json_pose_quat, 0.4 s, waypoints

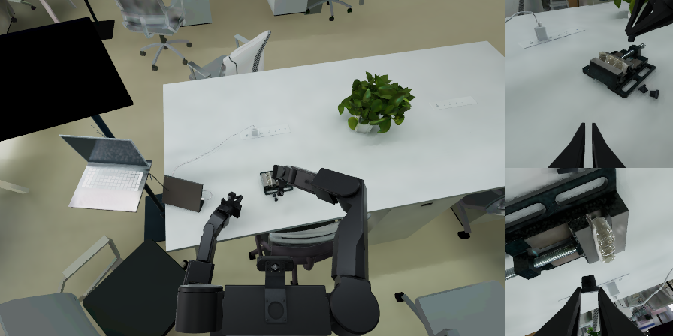R 631 -58 108, 50 25 -83, 3 95 30, 16. L 516 122 78, 80 -52 -30, -55 -84 0, 6. Camera -82 46 1257, 55 1 -84, 0 -100 -1
{"right": {"position": [0.631, -0.058, 0.108], "rotation": [0.253, 0.053, 0.955, 0.144], "gripper": 0.016}, "left": {"position": [0.516, 0.122, 0.078], "rotation": [0.169, 0.774, -0.230, 0.566], "gripper": 0.006}}

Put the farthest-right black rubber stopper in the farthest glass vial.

{"right": {"position": [0.649, -0.024, 0.105], "rotation": [0.287, -0.037, 0.951, 0.110], "gripper": 0.012}, "left": {"position": [0.515, 0.122, 0.078], "gripper": 0.007}}
